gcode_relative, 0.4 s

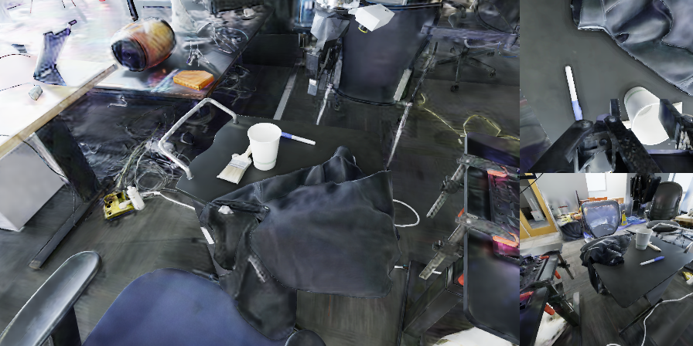R 584 -20 229, 5 14 -99, 12 98 14, 42. Camera 425 591 547, 33 -64 -69, -90 -44 -2

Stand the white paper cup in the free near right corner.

G91 G1 X36.3 Y4.4 Z-27.4 A0.3 B0.7 C-1.0 S42.0
